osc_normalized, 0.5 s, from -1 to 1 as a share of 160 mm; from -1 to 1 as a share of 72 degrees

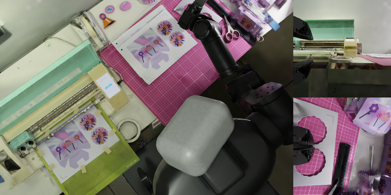R 485 -472 14, 17 -50 -85, -95 -31 0, 5. L 98 167 47, 100 -6 0, 0 -1 -100, 45. Camera 143 94 1317, 14 -11 -98, -61 -79 0

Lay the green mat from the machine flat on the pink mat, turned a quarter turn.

[0.001, 0.008, 0.254, 0.003, 0.002, 0.000, 0.27, 0.255, -0.017, -0.064, 0.001, -0.001, 0.000, 0.03]
